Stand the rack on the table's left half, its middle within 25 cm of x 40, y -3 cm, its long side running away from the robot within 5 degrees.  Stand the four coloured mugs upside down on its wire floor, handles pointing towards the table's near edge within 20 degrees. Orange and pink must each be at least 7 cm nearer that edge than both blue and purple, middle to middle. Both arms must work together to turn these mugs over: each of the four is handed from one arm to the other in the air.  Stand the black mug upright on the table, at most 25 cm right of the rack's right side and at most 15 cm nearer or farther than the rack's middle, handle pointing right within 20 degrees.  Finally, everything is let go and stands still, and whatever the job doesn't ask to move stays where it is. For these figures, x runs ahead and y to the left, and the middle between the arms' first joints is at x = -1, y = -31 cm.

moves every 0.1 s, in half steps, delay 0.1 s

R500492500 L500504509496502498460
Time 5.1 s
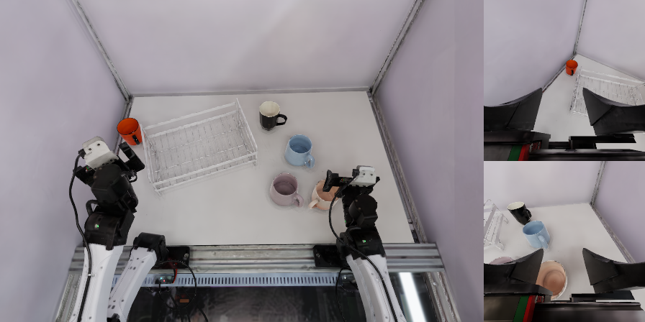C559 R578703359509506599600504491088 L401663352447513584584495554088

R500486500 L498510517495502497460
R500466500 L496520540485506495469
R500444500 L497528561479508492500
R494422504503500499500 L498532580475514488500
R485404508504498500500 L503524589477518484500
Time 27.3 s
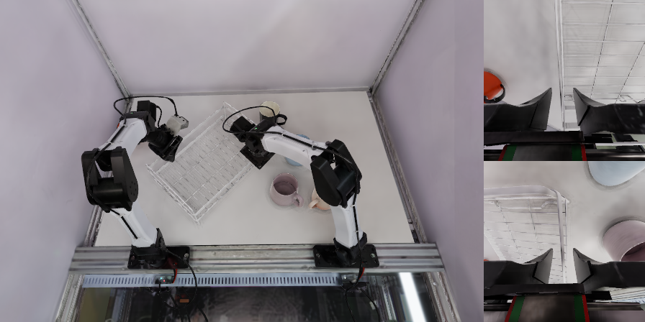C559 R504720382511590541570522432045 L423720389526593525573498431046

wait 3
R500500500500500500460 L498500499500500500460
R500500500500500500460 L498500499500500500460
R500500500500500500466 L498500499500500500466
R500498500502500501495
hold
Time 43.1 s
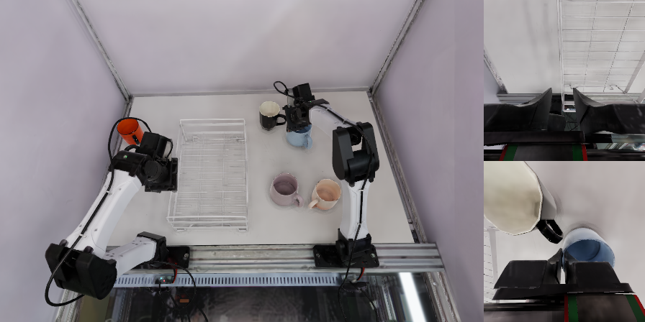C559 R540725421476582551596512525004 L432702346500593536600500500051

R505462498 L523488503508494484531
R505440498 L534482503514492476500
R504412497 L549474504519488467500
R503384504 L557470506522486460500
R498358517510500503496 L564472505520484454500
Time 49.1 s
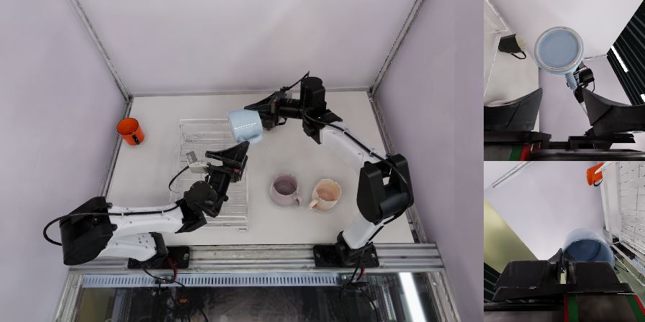C559 R498655389406512533499593462004 L496667361530487594507401485087

hold
hold
hold
R501506503
R501510503
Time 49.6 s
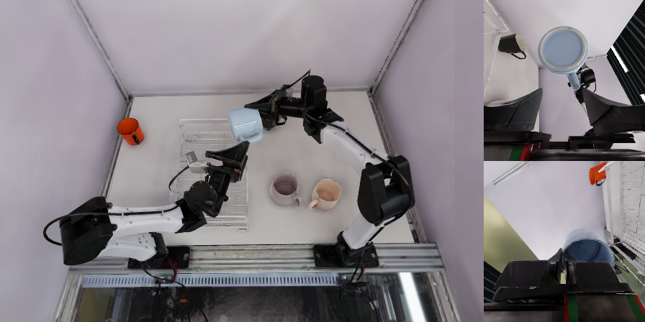C559 R499653389406511533498593463004 L496667361530487594507401485087

R500510504
R500510504
R501508503
R501506503
R499504502
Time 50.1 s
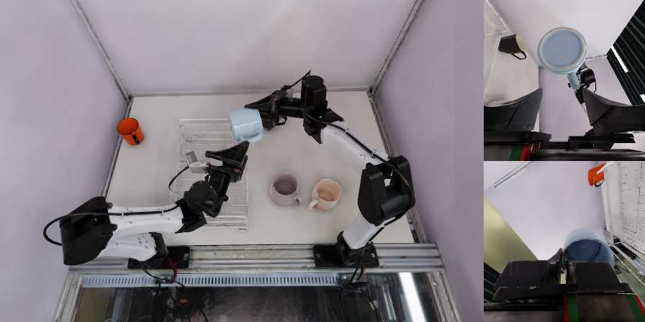C559 R499654389407513534499593462004 L496667361530487595507401485087

R499504502
R500504500 L500496500496500496500
L500492500490500493500
L499486502480500486500
L498486504470500483500
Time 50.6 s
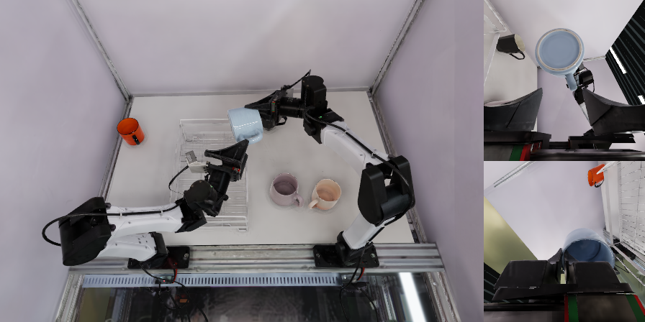C559 R499654389407513534499593463004 L496665361529487595504401486087

L504498520469500487500
L511516532469502491500
L521536553475502501500
L525546566481502506500
L531546569487504509500
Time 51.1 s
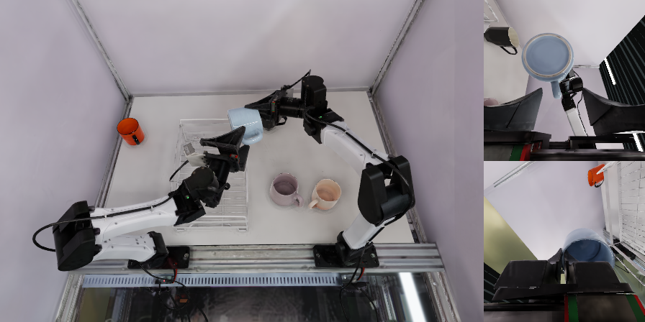C559 R499654389407513534499593463004 L496658366526495596491400497087

L531536558490508506500
L526522546494508504500
L524514537495508502500
L518508531497506501500
L513506529
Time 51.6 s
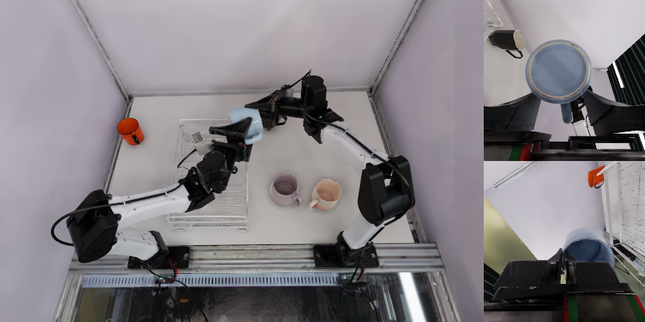C559 R499654389407513535499593463004 L501663377528500596495400502088

R499504497 L509504527
R499504497 L507502526
R499504497 L507500521
R499504497 L505498521
R499504497 L505498522
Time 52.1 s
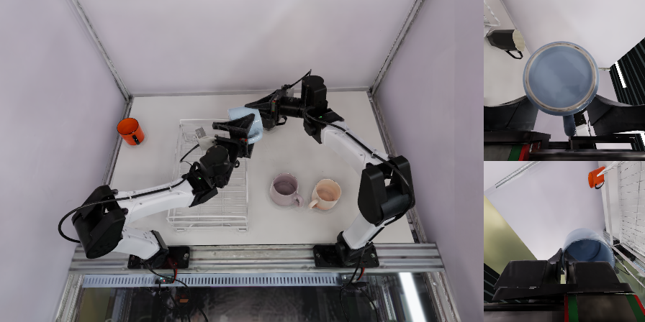C559 R499654390407512535499593463004 L502664380529501596496400502088

R497504496 L503500521
R496504494 L502498519
R493504492 L498500517
R493504492 L496500516
R493504492 L496500516
R493504492 L496500516499498497460
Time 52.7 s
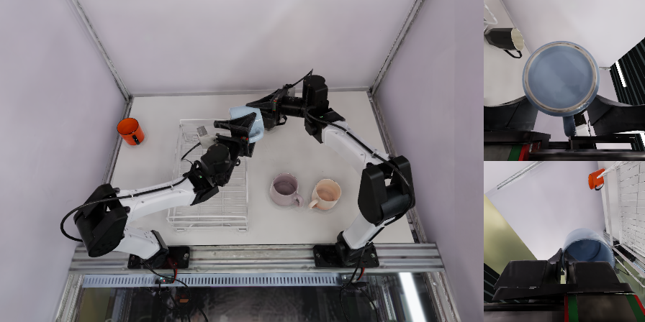C559 R500654390407512536498593463004 L503664380530501595496400502088

R493504492 L497500514499498497460
R492504489 L496498512499496497460
R490504488497494501496 L495498511
R490504488497494501496 L495500511
R490504488497494501496 L495500511
R490504488497494501496 L496500509
R490504488497494501496 L496498509
R490504488497494501496 L496498509
R490504488497494501496 L496498509
R490504488497494501496 L495500511
R490504488497494501496 L495498511
R490504488497494501496 L496498509
R490504488497494501496 L496498509
R490504488497494501496 L496500509
R490504488497494501496 L495498511
R490504488497494501496 L496500509
R490504488497494501496 L496498509
R490504488497494501538 L496498509
R490504488497494501538 L496498509
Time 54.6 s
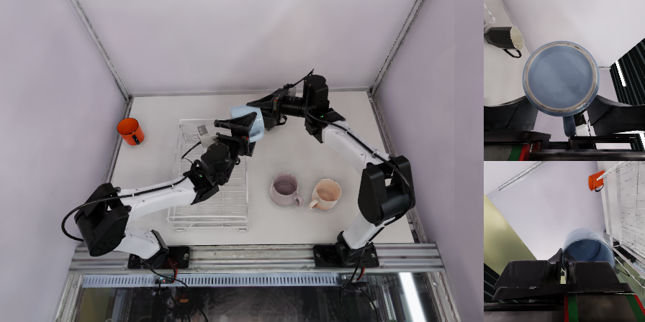C559 R500654391408512536498593463006 L503664381531501595495400503088

R492504489500494500532 L496498509
R499506497 L494490504
R498506499 L494490504
R498506499 L494490504
R498506499 L494492504
R512504508501504498500 L488494496503500499490
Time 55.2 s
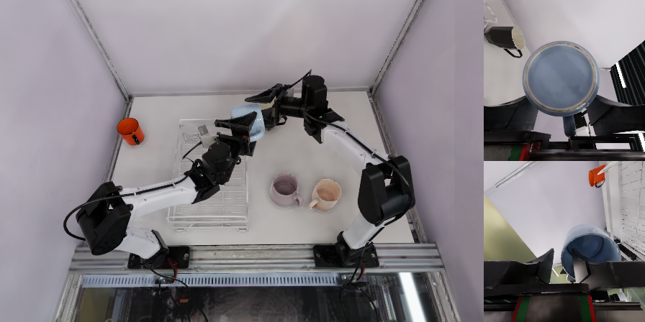C559 R499654389407512534498593463041 L504664382531502595495400504088

R525502517501508498500 L483496489504502502490
R545500522501508498500 L467502486502502505490
R567500527501506498500 L451506482503502508490
R581502529504506496500 L445516480502504519490
R592508535509508491500 L452520476501510525490
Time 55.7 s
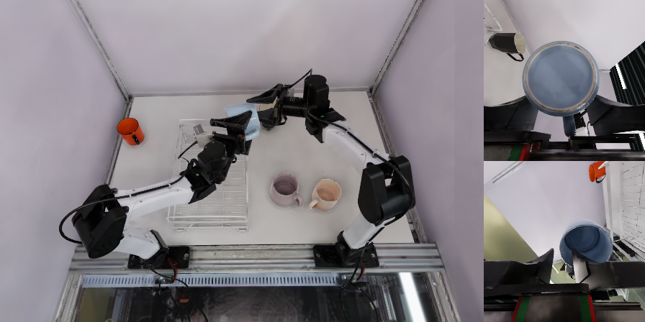C559 R503653389405511530499593463041 L496666383526504596498400504088

R578520527517504484500 L474518476504518533490
R564528516524498478500 L490518475503524539490
R547534508531494473500 L500526478504526546490
R539544506536492469500 L506532479502526550490
R538556508536490464500 L506526479503526553490
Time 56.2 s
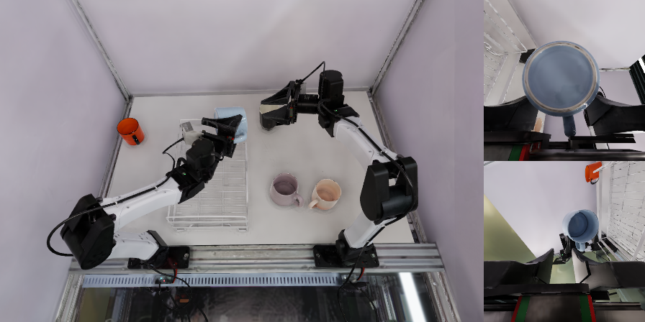C559 R511655387404513524507597475041 L490672384528512595519402507088

R538568510534490463500 L505516480506526550490
R539578511533490461500 L504502484507526548490
R542584505531490460500 L504490488511526546490
R544582502533490461500 L504486491511526546490
R545578500533488461500 L504490491511526546490
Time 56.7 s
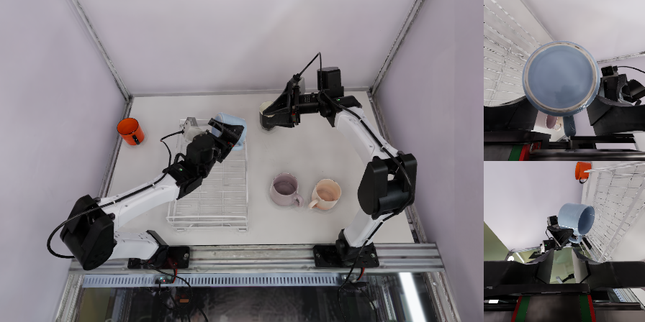C559 R513662384404524514525597505041 L487682384530528591554416508088

R546578498534488459500 L506498492510526547490
R545580500535488457500 L505504494507524548490
R547584499536488455500 L504510496506524550490
R546584496534488454500 L504514497506524552490
R548584497535488452500 L501514498506524552490
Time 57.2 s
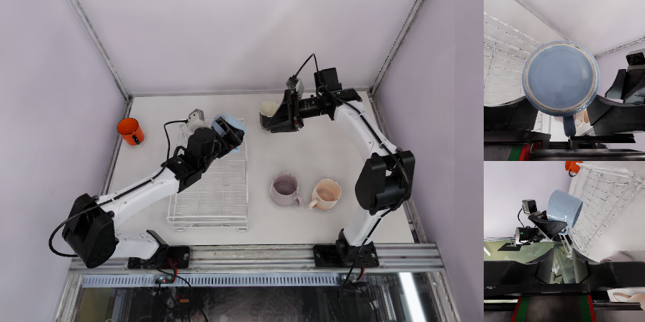C559 R516670380407536509536588532041 L485686384529538588578437501088

R549582495535486452500 L500514500506522552490
R546580494537484452500 L500512500506522552490
R546578492537484452500 L499512502507522553490
R549578491538484450500 L496512504507520553490
R554578486538484450500 L496512504508520555490
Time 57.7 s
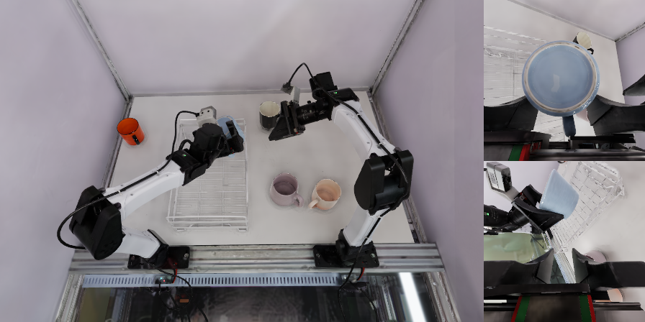C559 R518678378413548507544572554041 L482693385525549584593463494088

R557578479537484449500 L496514504508520555490
R559574476538482450500 L496516504509518554490
R560570478538482450500 L496526503509516545490
R561570481540482451500 L502534501508514538490
R561570486541482449500 L511532496508512524490
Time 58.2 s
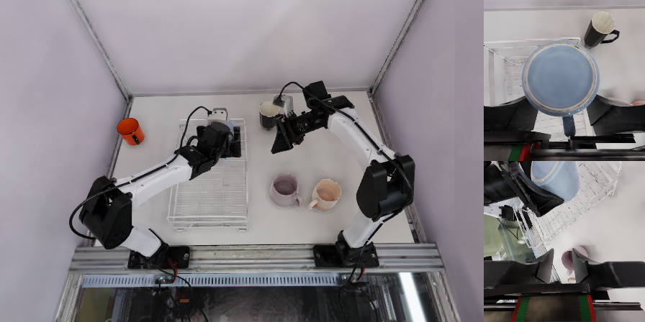C559 R521689372423563507545545577041 L477701387514556582599496486088

R563570491543482450500 L514530494509510513490
R563566495545482449500 L517516493509508504490
R563566498547482450500 L517504493509508500490
R563566500546484452500 L519496494510506498490
R561566503545484453500 L519492494511506496490
